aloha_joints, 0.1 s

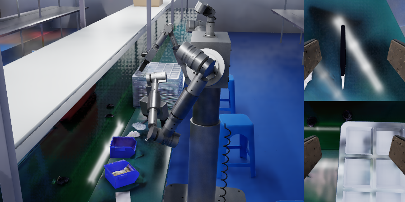R joints 104 -96 -49 -141 26 124 -4, 361 -440 265, 54 1 -84, 2 -100 1, 78. L joints 55 108 -39 -104 -37 101 34, 205 20 64, -13 -22 -97, -85 53 -1, 78. Camera -7 1768 854, 13 -93 -34, -99 -14 0
[0.960, 1.888, -0.675, -1.822, -0.642, 1.763, 0.599, 1.00, 1.817, -1.674, -0.860, -2.452, 0.457, 2.160, -0.068, 1.00]

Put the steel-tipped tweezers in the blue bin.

[0.959, 1.888, -0.673, -1.821, -0.642, 1.764, 0.599, 0.91, 1.817, -1.674, -0.860, -2.452, 0.457, 2.160, -0.068, 1.00]
